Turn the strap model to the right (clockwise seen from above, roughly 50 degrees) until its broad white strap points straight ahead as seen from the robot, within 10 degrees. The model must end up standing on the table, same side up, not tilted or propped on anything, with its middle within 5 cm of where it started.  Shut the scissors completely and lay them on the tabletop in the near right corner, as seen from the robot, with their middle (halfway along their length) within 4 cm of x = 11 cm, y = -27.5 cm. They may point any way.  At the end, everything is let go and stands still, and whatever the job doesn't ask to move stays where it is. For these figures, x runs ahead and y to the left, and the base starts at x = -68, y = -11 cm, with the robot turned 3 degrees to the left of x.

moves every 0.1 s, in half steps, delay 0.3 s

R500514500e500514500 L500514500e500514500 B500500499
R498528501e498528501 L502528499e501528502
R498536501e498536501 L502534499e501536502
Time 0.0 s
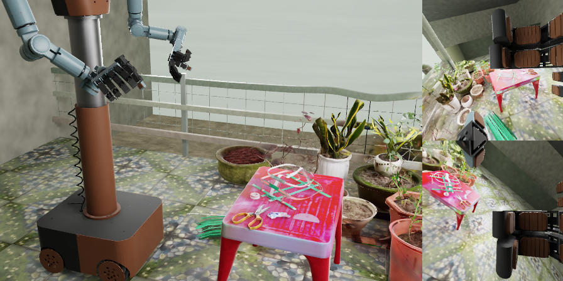C520 R434586610569572504504490599145e344554646 L470605809588548505501509400147e399559850 E500556

R501536502e500536500 L500534500e500536500
R501534502e500536500 L500534500e500536500
R498534501e498536501 L500534500e500534500
R498536501e498534501 L500534500e501534502
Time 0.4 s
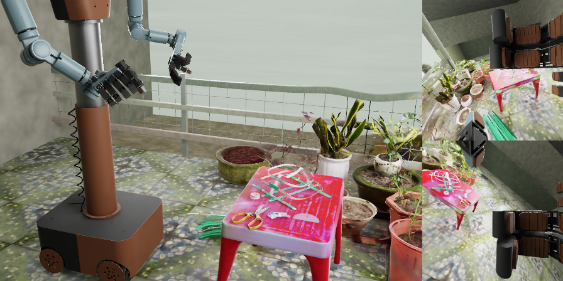C520 R434592610569572504504490599145e344559646 L470611809588548505501509400147e399564850 E500556

R500536500e500534500 L502534499e503534501
R500536500e500536500 L501536502e502536499
R498534501e498536501 L500536500e500536500
R499534503e498536501 L502534499e501534502
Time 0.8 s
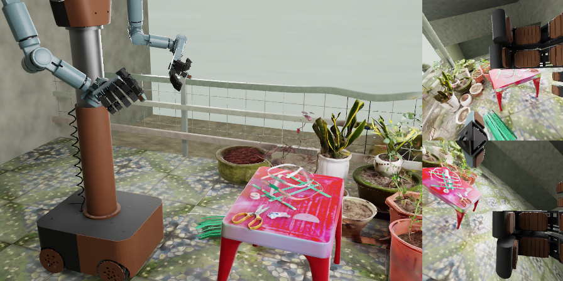C520 R434599610569572504504491599145e344566646 L470618809588547505501509400147e399571850 E500556

R501534502e500536500 L502534499e503534501
R500536500e500536500 L500534500e500536500
R498536501e498536501 L500534500e500536500
R499534503e498536501 L500536500e501534502
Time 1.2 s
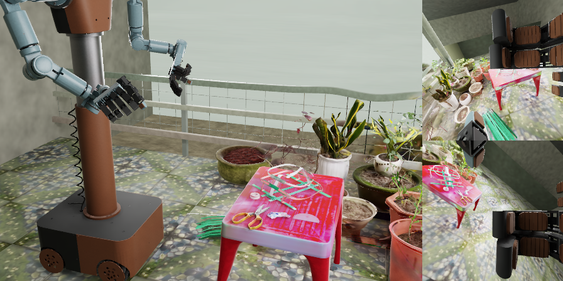C520 R434606610569572504504490599145e344573646 L470625809588548505501509400147e399578850 E500556

R500534500e500534500 L502534499e501534502
R500536500e500534500 L502534499e502534499
R499536503e500536500 L500534500e502536499
R499536503e498536501 L500534500e501536502
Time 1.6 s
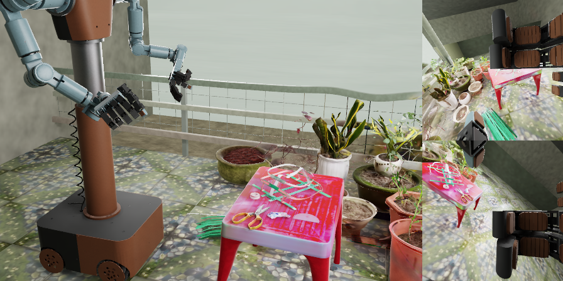C520 R434613610569572504504490599145e344580646 L470632809588547505501509400147e399585850 E500556

R500534500e498536501 L500536500e501534502
R500534500e498536501 L500534500e502534499
R498536501e500536500 L502534499e502534499
R498536501e500536500 L503534501e503534501
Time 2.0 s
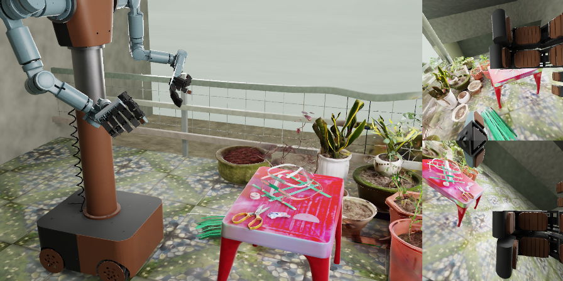C520 R434620610569572504504491599145e344587646 L470639809588547505501509400147e399592850 E500556

R500534500e500536500 L501534502e501534502
R501534502e500536500 L500536500e501536502
R499536503e500536500 L500536500e500536500
R498536501e498536501 L502534499e502534499
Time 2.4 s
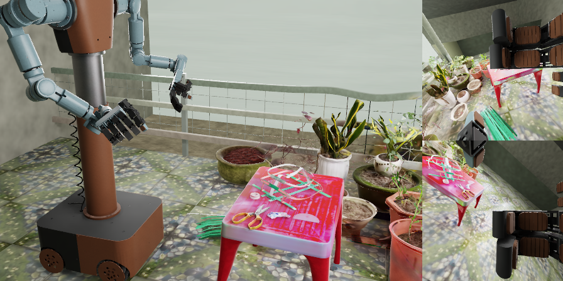C520 R434627610569572504504490599145e344594646 L470646809588547505501509400147e399599850 E500556

R500534500e498536501 L502534499e501534502
R501534502e500536500 L500534500e501534502
R499536503e500536500 L500534500e500536500
R498536501e498536501 L500534500e502534499
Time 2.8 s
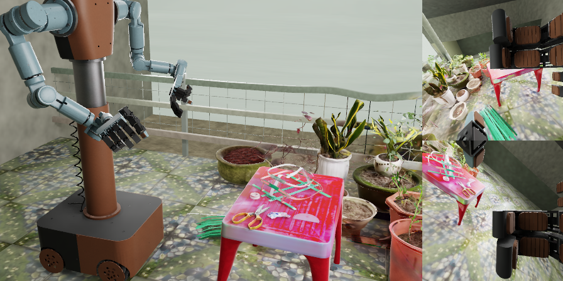C520 R434634610569572504504490599145e344601646 L470653809588548505501509400147e399606850 E500556

R500536500e498536501 L502534499e500534500
R501534502e500536500 L502534499e501534502
R498534501e498536501 L500536500e501534502
R498536501e498536501 L500536500e500534500
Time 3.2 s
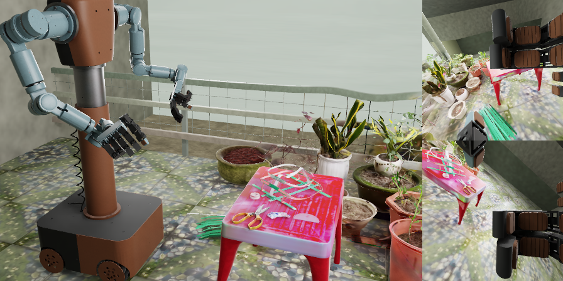C520 R434641610569572504504491599145e344608646 L470660809588548505501509400147e399613850 E500556

R500536500e500536500 L500534500e502536499
R500534500e500536500 L500534500e500536500
R499534503e500534500 L500534500e501534502
R499536503e500534500 L502534499e503534501
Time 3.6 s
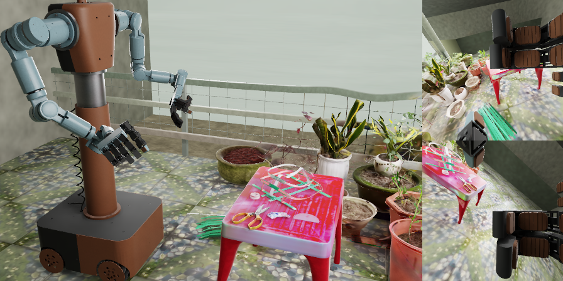C520 R434649610569572504504491599145e344616646 L470668809588548505501509400147e399621850 E500556

R500536500e500536500 L502534499e503536501
R500534500e498536501 L500534500e501536502
R498534501e498536501 L500536500e500534500
R499536503e500536500 L500536500e502534499
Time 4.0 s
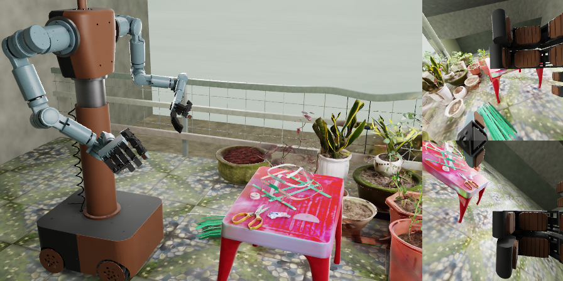C520 R434655611569572504504490599145e344622646 L470674809588548505501509400147e399627850 E500556

R501536502e500536500 L500534500e502536499
R500534500e500536500 L500534500e501534502
R500534500e498536501 L502534499e503534501
R499534503e498536501 L500534500e503534501
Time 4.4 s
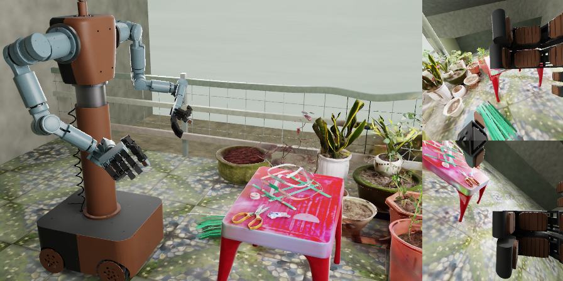C520 R434663611569572504504490599145e344630646 L470682809588548505501509400147e399635850 E500556

R499536503e500536500 L500534500e501534502
R500536500e500536500 L502536499e503534501
R500536500e498536501 L502536499e502536499
R498524501e498524501 L500522500e502522499
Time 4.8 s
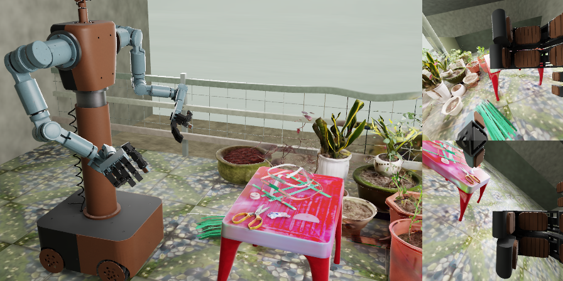C520 R434670610569572504504490599145e344637646 L470689809588547505501509400147e399641850 E500556

R499510503e498510501 L500510500e500510500
R499504503e500506500 L502504499e503506501
R500506500e499508498 L502504499e501508502
R500506500e497510499 L500506500e501510502
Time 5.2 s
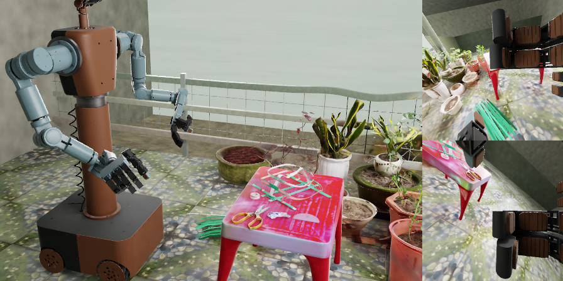C520 R434674610569572504505491599145e344641646 L470693809588547505501509400147e399645850 E500556

R499506503e497512497 L500506500e500512500
R498508501e497510499 L500506500e500510500
R500504500e497508499 L500504500e501506502
R501504502e497510499 L502504499e501508502
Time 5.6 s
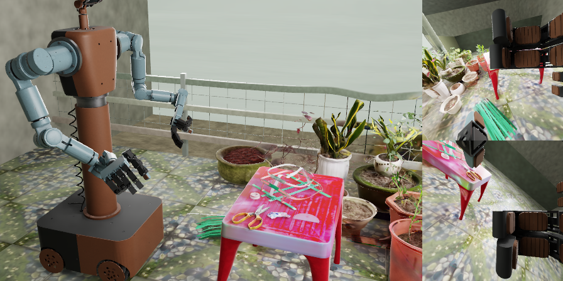C520 R435675611569572504504490599145e344641646 L470694809588548505501509400147e399646850 E500556

R499506503e497512497 L500504500e501510502
R498508501e499508498 L500506500e500508500
R500506500e497508499 L500506500e502506499
R500504500e497510499 L502506499e503508501
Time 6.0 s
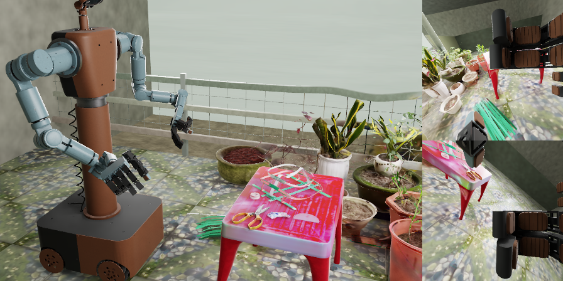C520 R435676611569572504504490599145e344643646 L470695809588547505501509400147e399647850 E500556

R498506501e497512497 L502504499e501510502
R499508503e498508501 L500506500e501508502
R500506500e498508501 L500506500e500506500
R500504500e497510499 L500506500e502508499
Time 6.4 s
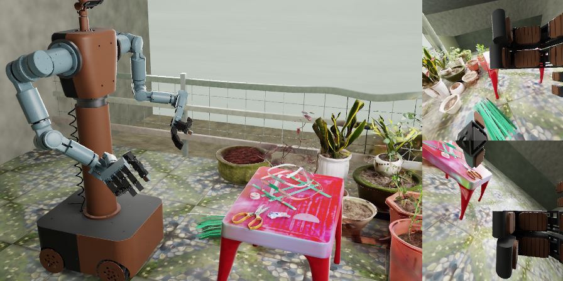C520 R435677611569572504504490599145e344643646 L470696809588548505501509400147e399648850 E500556

R499504503e497510497 L500504500e501510502
R499504503e499506498 Le501506502
Re499504498 Le503502501
Re500504500 Le503502501
